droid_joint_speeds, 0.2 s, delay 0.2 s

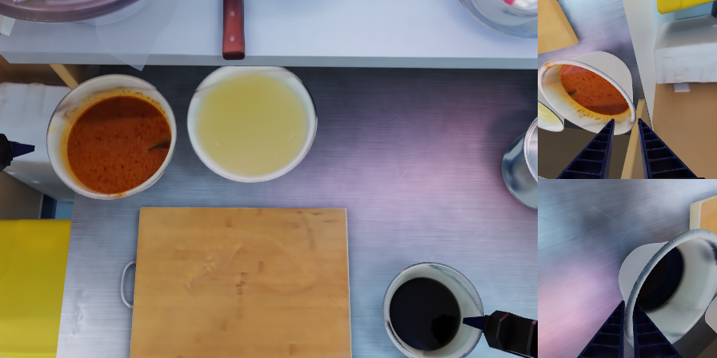R joints -60 -113 105 -121 43 -22 -102, 200 -336 71, 10 43 -90, 20 88 44, 11. L joints -71 92 -78 -77 -52 -56 109, 453 393 180, 25 -31 -92, 23 94 -26, 32. Camera 195 -4 973, 26 1 -97, 2 -100 0

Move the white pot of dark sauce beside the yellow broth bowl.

[-0.02, -0.09, -0.06, -0.04, 0.06, -0.10, 0.09, 1.00, 0.00, 0.00, 0.00, 0.00, 0.00, 0.00, 0.00, 0.69]
